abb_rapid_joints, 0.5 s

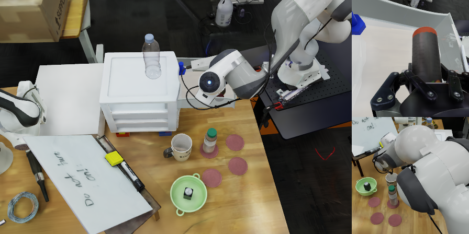R joints 49 21 -35 -111 -11 96 -63, 466 49 250, -39 -50 -77, -92 27 29, 59. Camera 888 728 1255, -16 -49 -86, -95 32 0
MoveAbsJ [49.3,20.5,-35.0,-110.6,-10.5,95.7,-63.2], vmax, fine, tool0;
g_MoveTo 58.8;

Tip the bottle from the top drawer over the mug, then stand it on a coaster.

MoveAbsJ [49.0,19.2,-34.4,-111.8,-11.2,96.6,-62.7], vmax, fine, tool0;
g_MoveTo 18.1;
